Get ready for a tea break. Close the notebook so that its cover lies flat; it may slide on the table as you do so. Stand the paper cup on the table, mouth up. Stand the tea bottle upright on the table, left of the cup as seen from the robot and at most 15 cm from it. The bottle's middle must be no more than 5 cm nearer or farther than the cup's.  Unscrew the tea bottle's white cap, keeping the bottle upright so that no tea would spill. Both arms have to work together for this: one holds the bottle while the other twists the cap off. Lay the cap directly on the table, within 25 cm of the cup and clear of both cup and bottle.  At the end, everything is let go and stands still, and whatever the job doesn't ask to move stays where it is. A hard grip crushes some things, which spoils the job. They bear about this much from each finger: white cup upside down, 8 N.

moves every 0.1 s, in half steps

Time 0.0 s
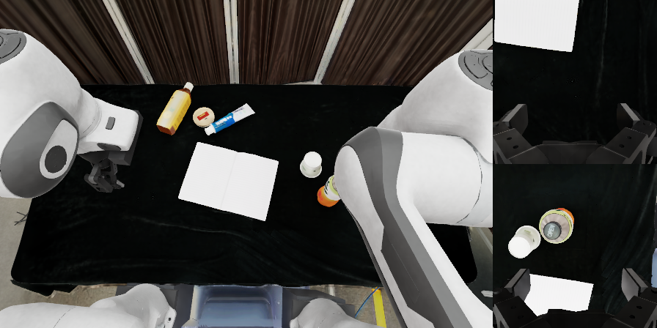C568 R560633294500600500492500400085e550549179 L435634303498600500490500400085e426550185

R501470517494492505500 L506514508499488498500
R502442534487484513500 L514530517497476497500
R507422575479476522500 L524552529495464494500
R513430598475470526500 L532562536494454492500
R516460617476470527500 L533564537494452492500
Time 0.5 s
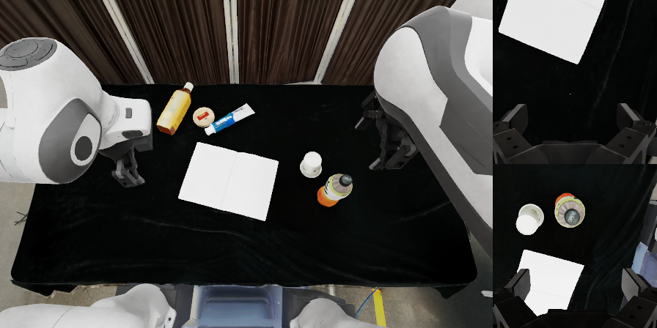C568 R562620309486598485512486402085e555543201 L440645308503600496520496402085e428546196

R518478623478472526500 L535564539495452491500
R517508615480472529500 L533564537495450491500
R516526611480472532500 L532564539494450492500
R509568578482474535500 L533564537494450492500
R504594549484474537500 L533564537494450492500
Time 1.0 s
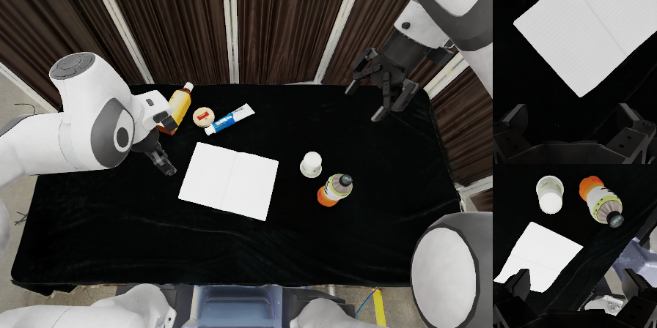C568 R565630335466586462542478412085e559550246 L448662317513599494562487423085e431542216

R497614518488476536500 L531568531492450494500
R495614512491480533500 L533568530491452492500
R492616506491482533500 L531568529491454492500
R492616506490480534500 L529566526489454493500
R495618509488480533500 L526558520491460495500
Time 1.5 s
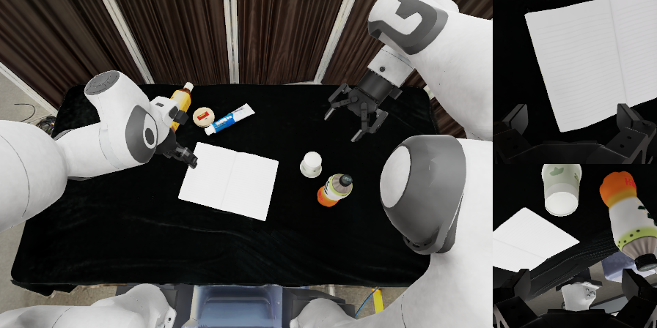C568 R563662336450568446564487424085e565566268 L454679323522597493588477458085e432543236

R495614509490480532500 L527550517492466494500
R495596509492482528500 L520540512493472495500
R496584508492486525500 L515534511495478497500
R499566508494488521500 L509518508497488497500
R499558506496490517500 L505506503
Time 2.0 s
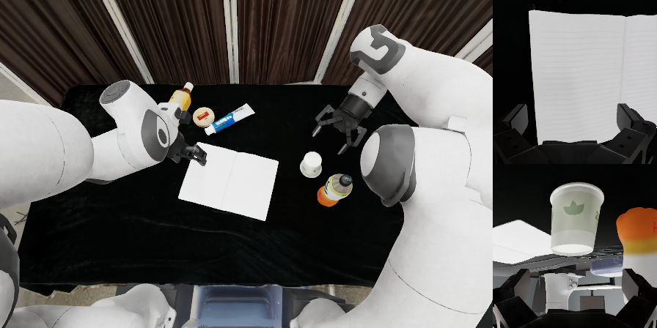C568 R562684337445553435575497434085e571588283 L458688326526596493593473477085e433546247

R501528504496494508500
R500504503
R503492503
hold
hold
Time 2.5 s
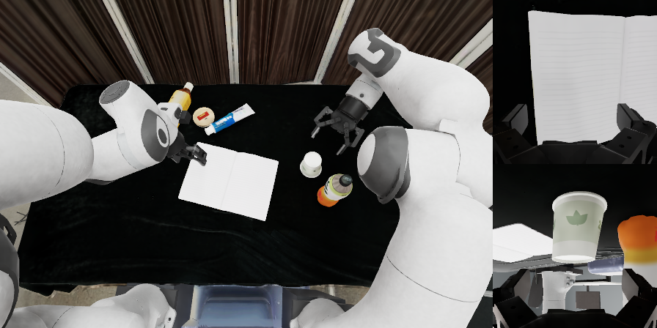C568 R562688338445550433577499436085e572593285 L458688326527596493593472477085e433546247

hold
hold
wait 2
R486514483 L498534501
R472528466 L497568503
R462538454 L494586505
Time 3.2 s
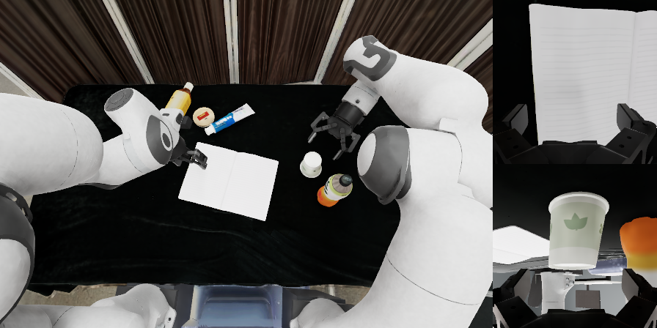C568 R559691334445549433577499436085e571591285 L457696325527596493593472477085e433548253

R463534455 L498572510
R470526463 L500544510
R472526466 L499538506500498500500
R477522472 L503530503
R479516478 L505522503
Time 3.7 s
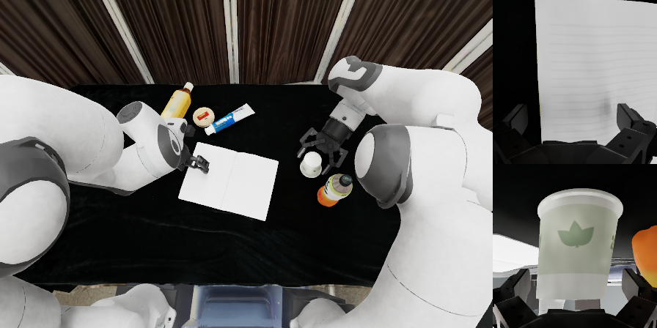C568 R552698325445549433577499436085e568586283 L457707326527596493593472478085e434554264

R491506489503502500469 L510514502
R497502497503502500469 L510514500
R500500500502500499473 L514510499
R499500498500500500483 L522506498
R499500498500500500492 L523500497500500497500
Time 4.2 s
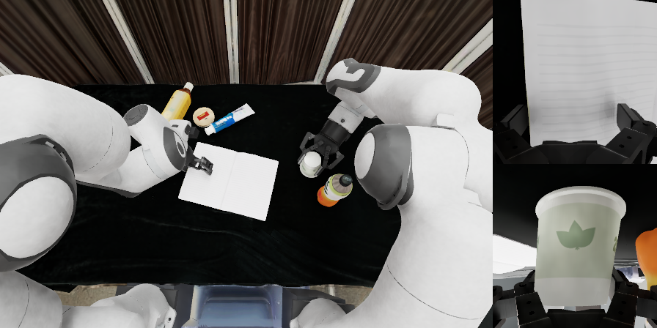C568 R551699324445550433577499436054e567585282 L460709326527596493593472478085e434555266

R500500497 L520496496498500494500
R499494498 L513490497497500490500
R499486498 L513488497497500490500
R500474500 L510482500500500490500
R499468498 L510480497498500491500
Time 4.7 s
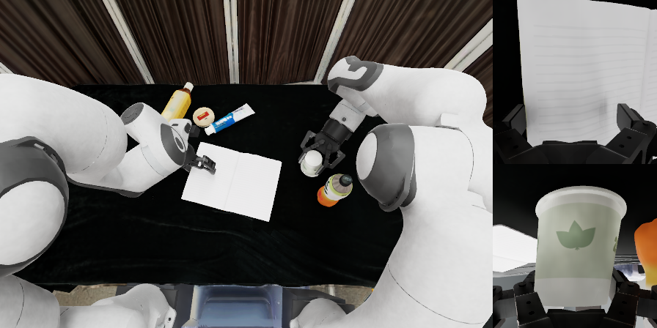C568 R551696324445550433577499436054e567583281 L464706325534594492591465478085e433554264

R499466498 L509474498497500490500
R499464498 L507472499497500490500
R499478498 L512464498497500490500
R502492499 L513458497498500491500
R500504497 L519448495498500491500
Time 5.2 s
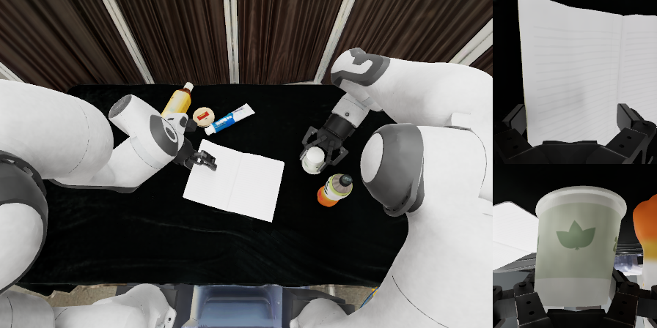C568 R551690324445550433577499436054e567579279 L467697325542590490588456479085e432550257

R502504499 L522446492498500491500
L534442490497500490500
L541442490497500490500
L551444487496500493500
L557448484
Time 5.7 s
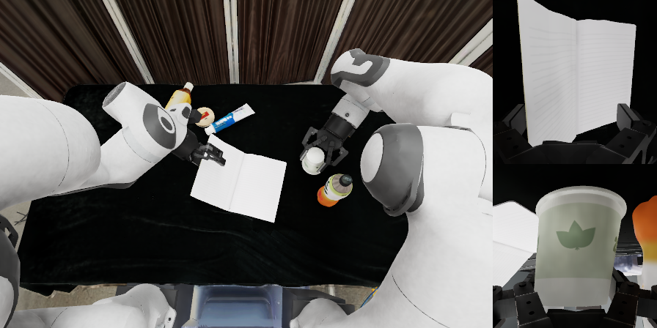C568 R551690324445550433577499436054e567580279 L477682322549586488584449480085e434546246

L566460482502500512460
L568470483506500523460
L564488484508498532460
L555500486508498535460
L539512491508500538467
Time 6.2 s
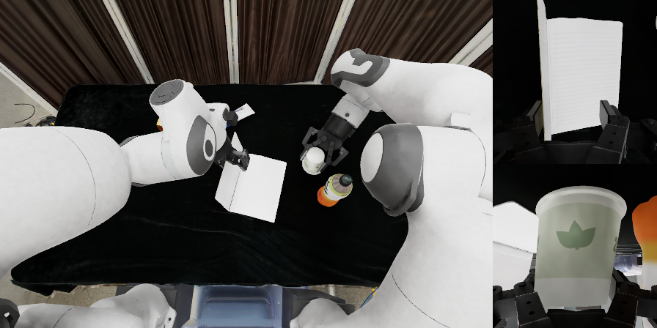C568 R551690324445550433577499436054e567580279 L493677317529596493593471477048e439544238

L537514495508500538477
L546518496508498538487
L552524494509498536500
L566534489506498526500
L574540489503498513500
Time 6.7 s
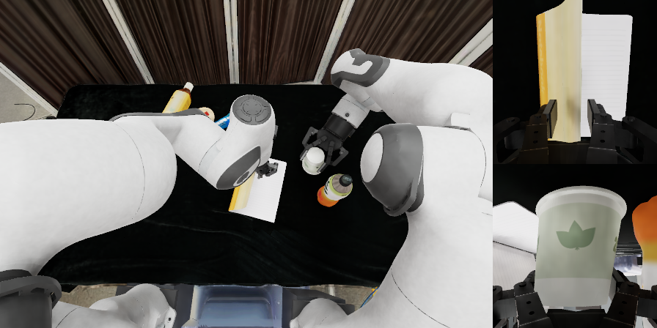C568 R551690324445550433577499436054e567580279 L507682314501600499597498477030e444547246

L568550491
L558554491
L546554493
L543552496
L542534497
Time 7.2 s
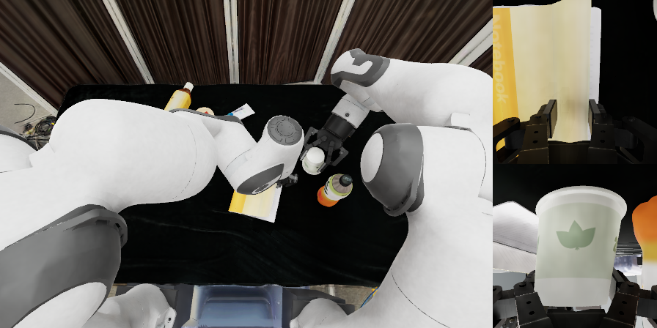C568 R551690324445550433577499436054e567580279 L520695311501600499597499477030e451554258

L543520496
L536482496
L524456498
L510434500
L505428496
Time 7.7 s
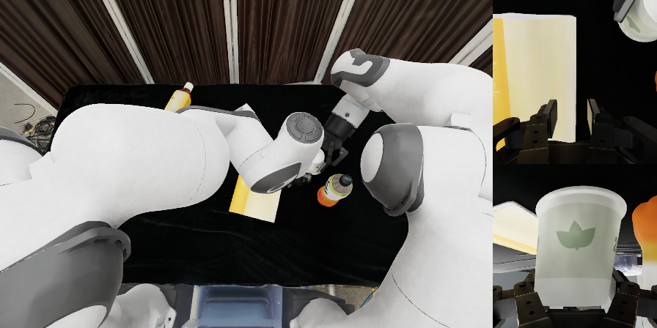C568 R551690324445550433577499436054e567580279 L527687310500600500597500477030e452553256

L500460497
L500490500
L500512500
L501506502
hold
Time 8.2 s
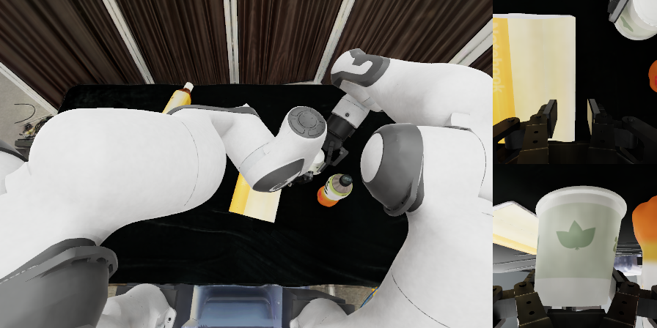C568 R551690324445550433577499436054e567580279 L527683310500600499597499477030e451552253

hold
hold
hold
R506500511501502486500 L475498523498502501540
R514498520503506472500 L449496545497502503540
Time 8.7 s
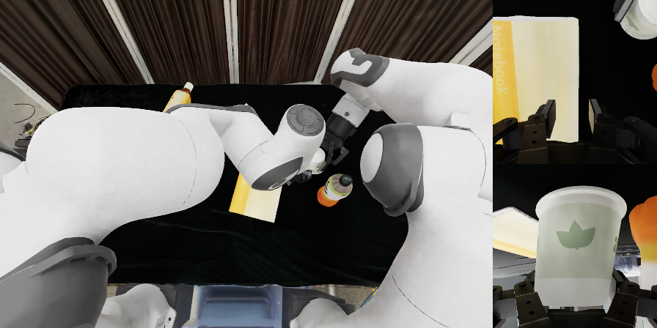C568 R552691325447553434575494435054e566579279 L524683312499600499597500476038e450552254

R520496530508510460500 L418490573494502502540
R523496531510514456500 L409488578491504502540
R525504531512516454500 L405486580491504502534
R525506531512518454500 L407486579491504502524
R524508532513518456500 L408488581491504502515
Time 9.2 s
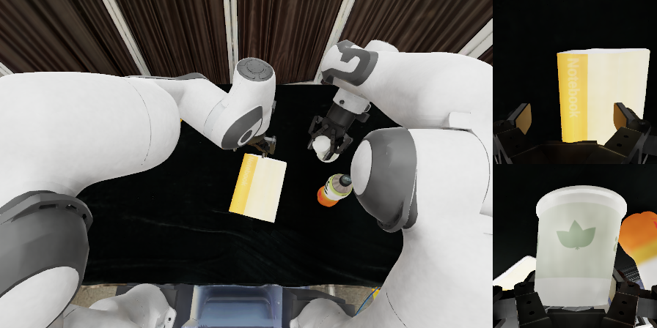C568 R558690335465577446558473423054e559571274 L500680333497600493596501473082e443552258

R525506531513518456500 L408490581490504500506
R525508531514518455500 L408490583490504500500
R527508532516518456500 L408490581491504502500
R525508531516520456500 L410488582491504502500
R527510530516520456500 L410488582491506502500
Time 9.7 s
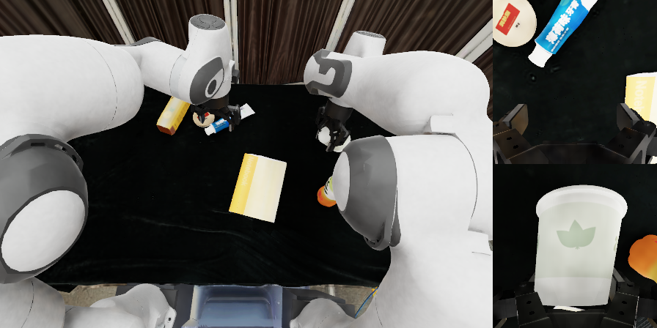C568 R565692344492592461530465411054e552567271 L474678355494599485595501470085e437557267

R527514530518520456500 L406488585491506502500
R522516526520520458500 L406490585491504502500
R522520523522522461500 L410490582490504503500
R522524521524522463500 L408490583490504503500
R518530519525520464500 L414500575491504502500
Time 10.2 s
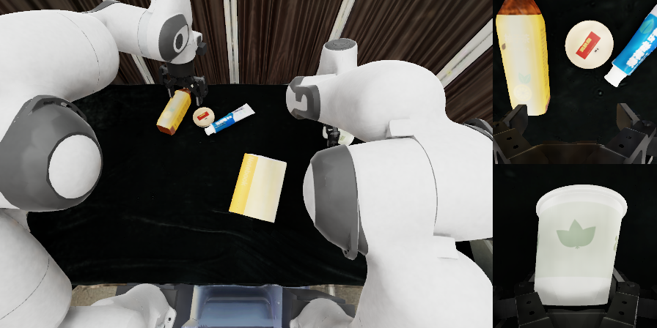C568 R570697351520595478500478403054e543567270 L449675376491597478594501467085e432567280

R514534514525520467500 L421510565493504501500
R509530511524516473500 L437524544493504501500
R512524508522514477500 L450530533
R511520507517510483500 L476518518
R509520505513508487500 L494504505
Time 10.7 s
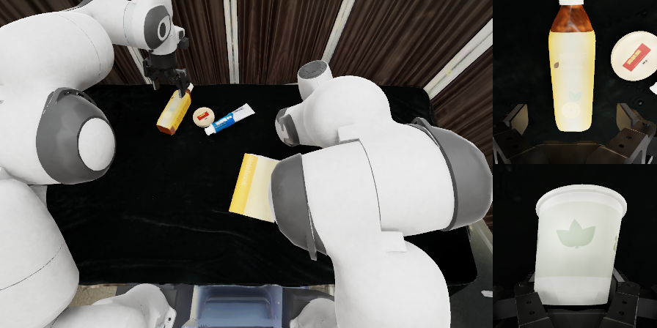C568 R572705354538592491484497401054e534571271 L436681385490596474594500465085e429577289

R505520503506506492500 L506494501
R504520502 L504498499
R501510502502500499531
R501502502503500500531
R500496500503500500528
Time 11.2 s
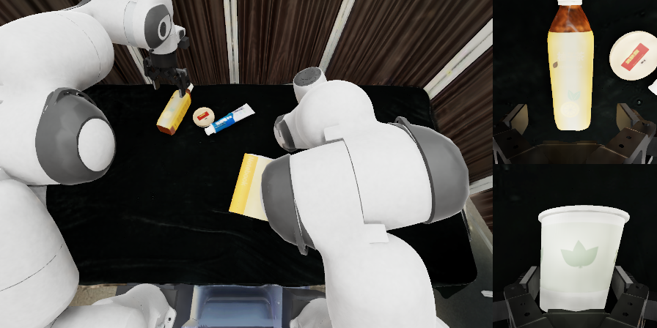C568 R573709354540591493483500402071e532574273 L436680385490596474594500465085e429577288

R500496497500500500518
R500488497500500500509
R500480497
R500472500503500510500
R499470498502500519500
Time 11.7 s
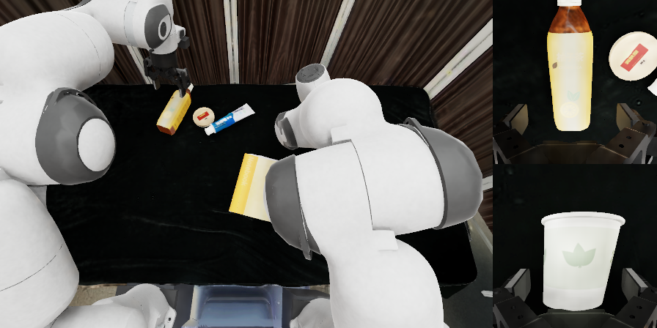C568 R572705354537593494482500402085e535571271 L437680385490596474593500465085e429577288

R507480496506500539500
R515492496508500551500
R519500495511500558500
R516500494510500556500
R504498499512498555500
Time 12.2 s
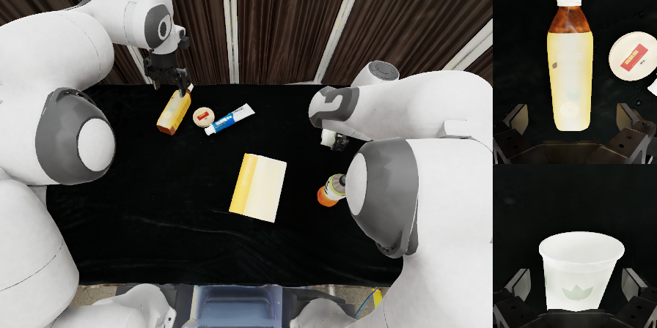C568 R577703353493600501482499402085e557565268 L437680385490596474594500465085e429577288

R507496499512498555500
R513496500510500556500
R514496501510500556500
R514498504510500554500
R513496503511500551500
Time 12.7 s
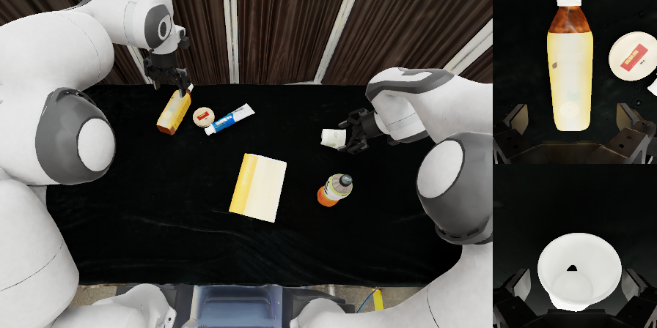C568 R580702352447584509482499402085e578568267 L437680385490596474594500465085e429577288

R510494502508500545500
R511496504508500538500
R504498505505500519500
R498500504
R494498502
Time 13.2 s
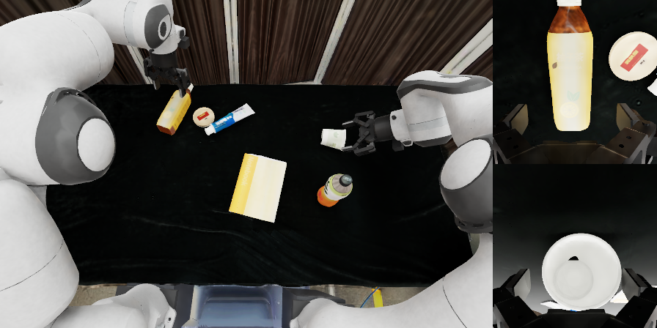C568 R582701352430571512483499402085e587574268 L437680385490596474594500465085e429577288

hold
R503502497
hold
hold
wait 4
R493514501
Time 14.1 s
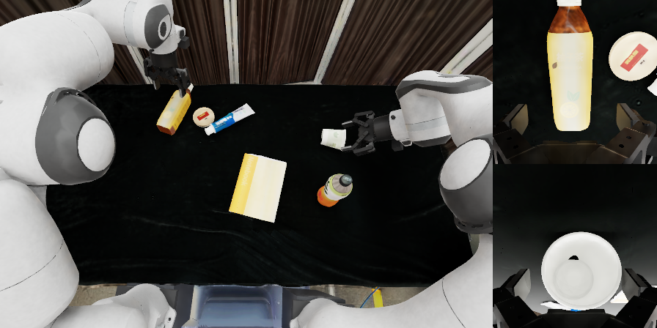C568 R582701352431571512482500402085e587574268 L437680385490596474594500465085e429577288

R483530501
R480538504
R484532503
R495512504500500500481
R501502504501500502481
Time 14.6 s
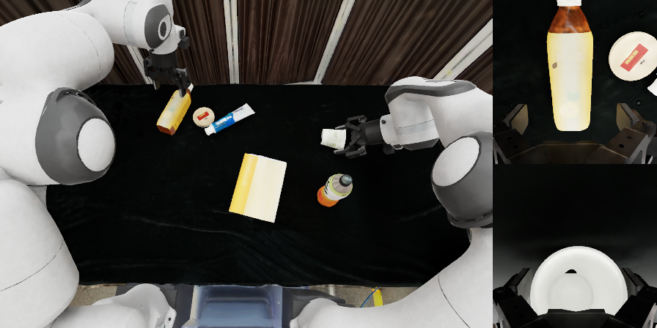C568 R579707352431571512482500402076e587577270 L437680385490596474594500465085e429577288

R501502504500500500485 L496530493
R501502502498500501495 L493562485
R500504500 L489586480
L488586482
R501500502497500497500 L489566486500498503500
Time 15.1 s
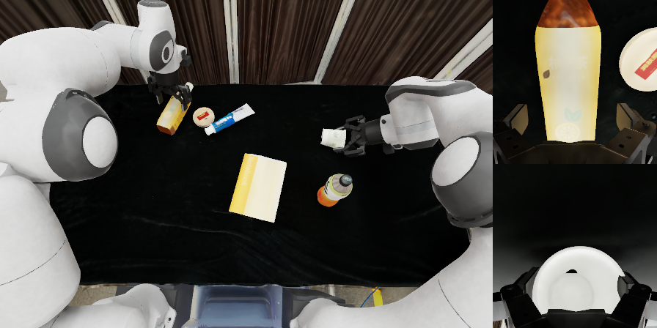C568 R579707352431571512482499402066e586577270 L435697380491596474594499465085e428580290

R501498502494502492500 L490556488
R502490499486504483500 L492542494
R500484497481506477500 L495534494
R499478496476508468500 L496516498501500502460
R500480497472512463500 L498506501501500502460
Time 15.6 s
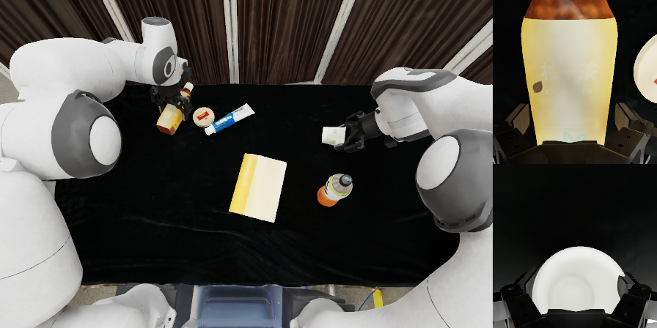C568 R579704353446584504475488404066e578572270 L434706378491596474594500466077e428583292

R501484494471514459500 L498500501500502500460
R502484496473514458500 L498500501498502501460
R505486493473514455500 L497500500498500501460
R505486493474514456500 L497502500500500500460
R505484496476514455500 L497502500500500500460
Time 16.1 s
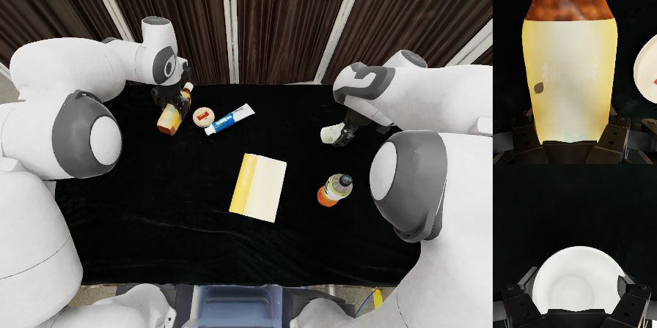C568 R579700352481597487456480412066e562568271 L434706378491596474594500466054e428583292

R506484495474514456500 L497502500500500500460
R506484495474514456500 L497492500
R506486498474514456500 L497482500
R506488498479514455500 L499462498
R503488497480514454500 L504444499
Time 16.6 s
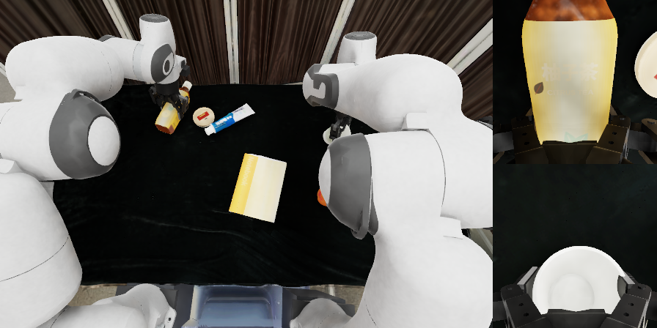C568 R579696351517593466438483423066e549572275 L433702378490596474594500466054e428581291

R500498497485510460500 L506438501
R503508497491508464500 L504446499
R507514499494506471500 L526462494500508490490
R506512498494506474500 L551470489499514480490
R501508502495504481500 L581470482500520466490
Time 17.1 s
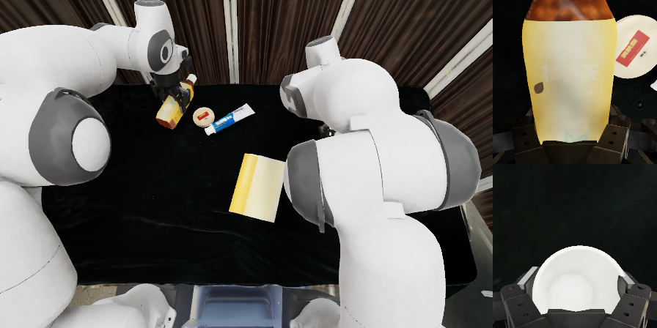C568 R579698350539582458430496429066e540579279 L440692377498596474591491459054e428575287

R503506503497502487500 L591466482501526460490
R503504500500502490500 L599464478506528457490
R506502501499502493500 L603468477510526458490
R500502500499502496519 L607478476514524457490
R500502500499502498519 L607482476515524459490
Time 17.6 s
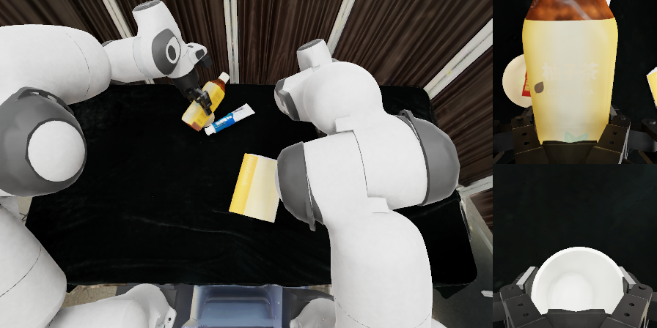C568 R579699351544579456429500429074e537582280 L467687372527594478569465437054e425570283

R502500499500500500515 L607484479520524458490
R500498500500500500506 L607486479523522458490
R495484504 L607486476523520458490
R492470506 L606488475523522458490
R484440516 L607486479523522458490
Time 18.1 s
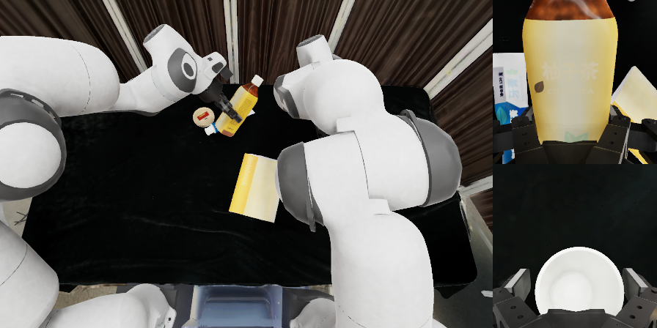C568 R578695352544579457429501430085e538580279 L495685366556582486538459417054e421570282

R480422519 L607488482523520458490
R482416512502492509467 L607486482523520458490
R486424501507484518467 L608486481523520458490
R486412493513476528471 L608484481523522458490
R481394492515470534481 L607484482521522457490
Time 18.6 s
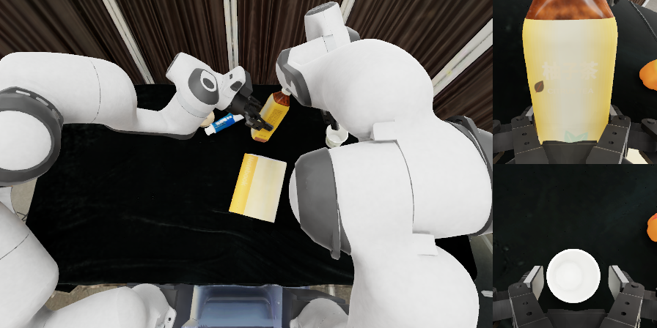C568 R573673355536587467440495420057e541567269 L522684359579560486506469405054e416582290

R472384494516470536491 L607484485521520457490
R469392494515470537500 L605488486523520458490
R455422496516468536500 L592500489524514463490
R439438495518468534500 L580512491523510465490
R427466493518472529500 L559522496521504469490
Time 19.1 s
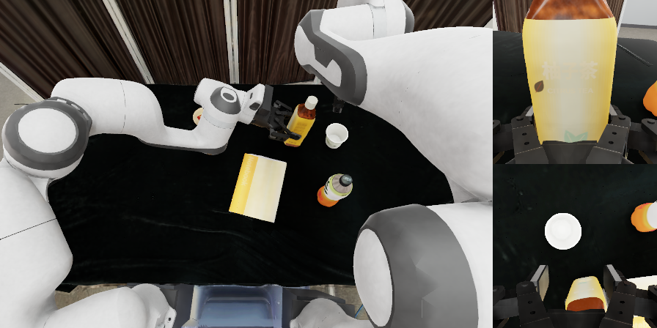C568 R562649354513599489468494406052e549550248 L545688354592535482485491402054e414604299

R425482494518474524500 L549524496518502472490
R434500495514478520500 L527524504513500484490
R438504494511482517500 L515520506506500492490
R468502495506492508500 L505502509
R490500498 L502498506
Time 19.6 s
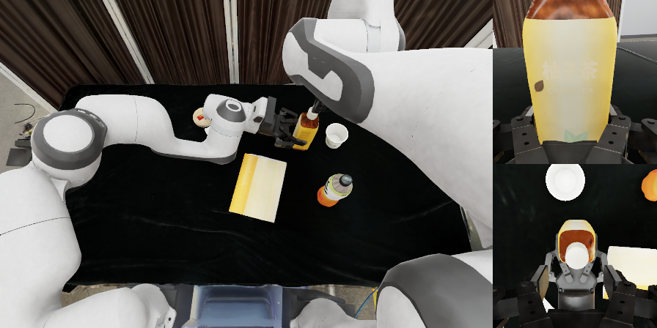C568 R548648353500600500482500402052e550547241 L550694354595527484483500401054e414617301

R504500499 L503498503
L503498503
L501498504
L501498504
L501498504
L501498504
L503498503
hold
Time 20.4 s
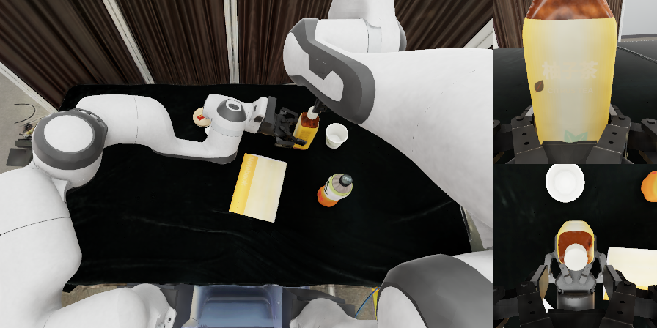C568 R548648353500600500482500402052e550547241 L550694354595527484484501401054e414617301

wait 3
R503520500
R504542499
R503556500
R501550502
R501532502
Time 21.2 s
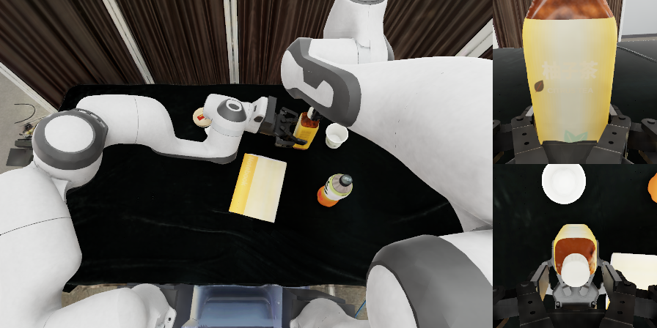C568 R549658353501600500482500402052e549548244 L550694354595527484484501401054e414617301

R503524500
R500514500501498502460
R498508501501498502460
R498502501500500503460
R500500500498500501461
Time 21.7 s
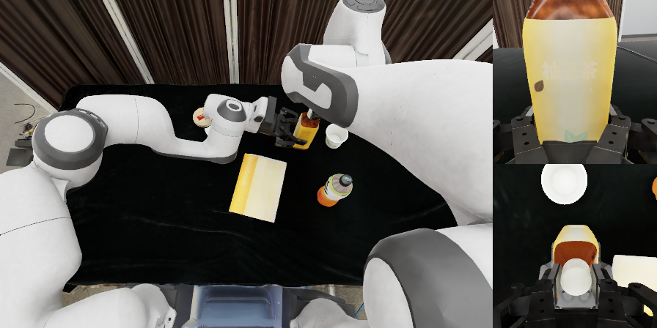C568 R550661353500600500482500402028e549549245 L550694354595527484484500401054e414617301

R498502501498500501471
R497502500500500500474
R497502500500458500474
R499502498500416500474
R500500500498404501490
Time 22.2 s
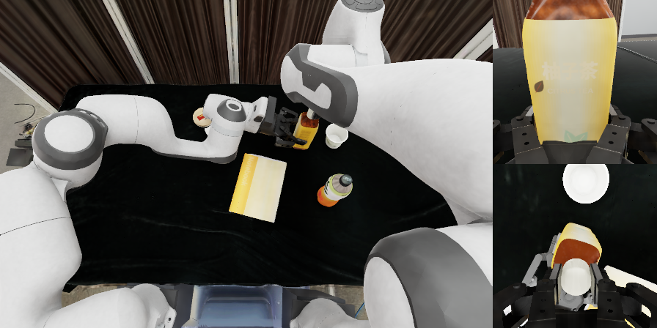C568 R550661353501600500523500403026e549549245 L550694354595527484484500401054e414617301

R500500497498406501490
R500498497498404501490
R500496497500404500490
R500496497500404500490
R502494496500404500490
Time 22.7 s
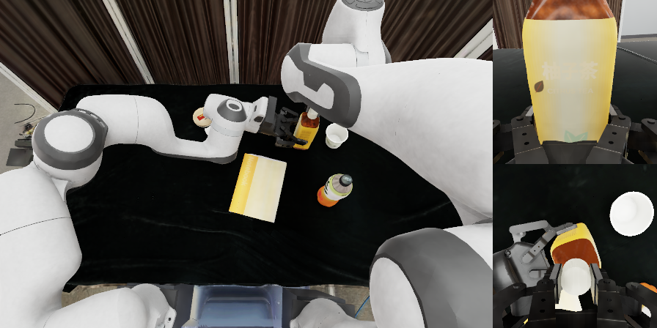C568 R550660354501600501591500459026e550549245 L551694354595527484483501401054e414617301

R502496496498406501490
R503498495498406501490
R505500496497404500490
R505502496499404498490
R505502496499406498490
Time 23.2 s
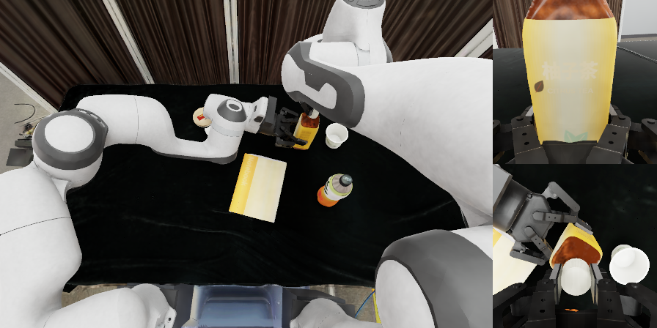C568 R549659355500600500588499548026e551548245 L551694354595527484484500401054e415617301

R505502496498406501490
R507502496498404501490
R507502496500404500490
R507500496500448500490
R507498496500488500490
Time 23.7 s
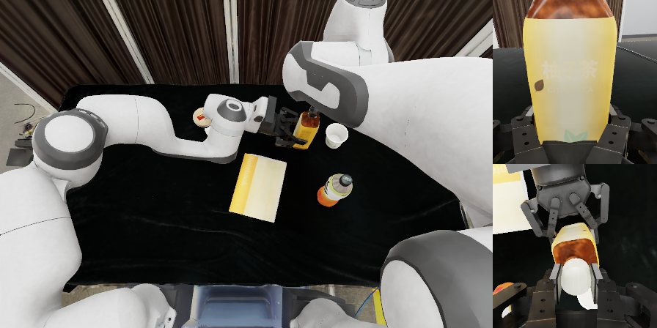C568 R549659355499600500537500593026e552548245 L550694354595527485484500401054e415617301

R505494496
R505490496
R505492496
R506496498 L499504498
R506500498
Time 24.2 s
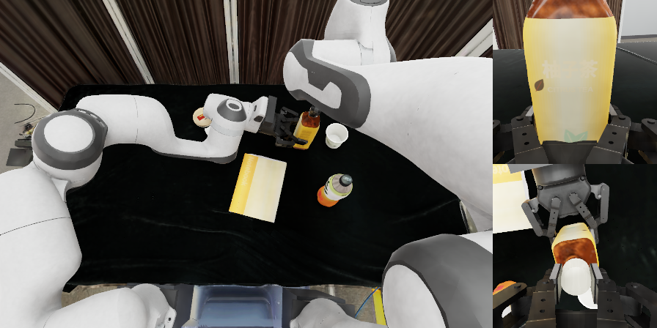C568 R549658355499600500537500593026e552548244 L551693354595526484484500401054e414617301

R504500499
R504500499
R504500499
R504500499
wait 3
R503480500
R503460500
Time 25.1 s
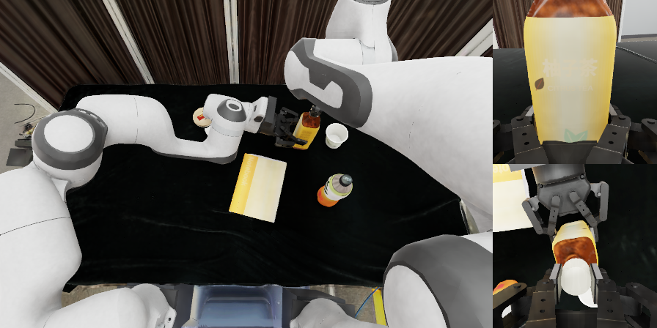C568 R549656354500600500537500593026e553548245 L550694354595527484484500401054e414617301

R524458527
R546472550
R566514578
R567538588
R558568580 L502500499500500500531
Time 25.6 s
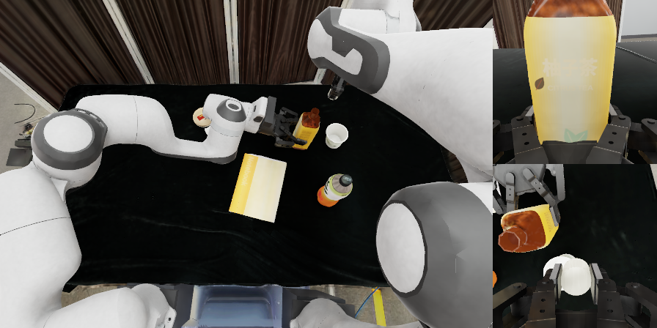C568 R565656369500600500537500593026e556555255 L550694354595527484484500401054e414617301

R549586569 L501500502500500500531
R541596559 L501500502500500500531
R538596559 L498506501498500501523
R528588547 L497508500498500501514
R519584536 L497502500500500500505
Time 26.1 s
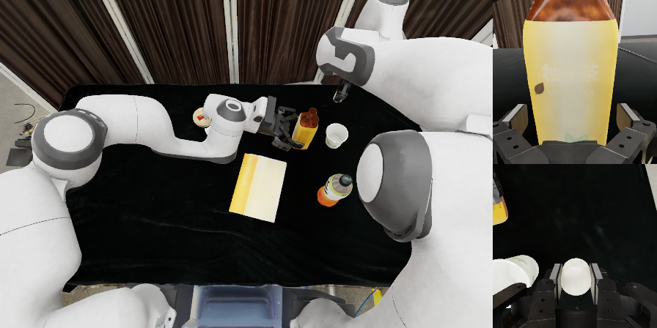C568 R576681382500600500537500593026e560570273 L550694354595526484484500401085e414616301

R505584522 L483496504
R500586516 L465492505
R495578509 L435480509
R492566506 L420472509
R494544505 L425458507
